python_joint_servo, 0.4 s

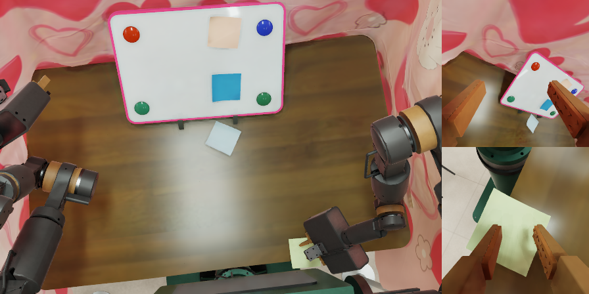R joints 17 108 82 128 -74 -45 -34, 104 -185 37, -19 47 -86, 92 39 0, 26. L joints -143 -99 111 -139 -6 143 -58, 480 346 372, 73 -19 -65, 21 -84 49, 53. Camera 199 24 1132, 17 -2 -98, -11 -99 0
right.servo_j([0.297, 1.881, 1.423, 2.235, -1.286, -0.792, -0.585])
right.gripper.move(0.026)
left.servo_j([-2.502, -1.727, 1.941, -2.433, -0.113, 2.494, -1.005])
left.gripper.move(0.053)

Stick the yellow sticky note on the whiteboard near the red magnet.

right.servo_j([0.275, 1.889, 1.415, 2.226, -1.270, -0.801, -0.596])
left.gripper.move(0.052)
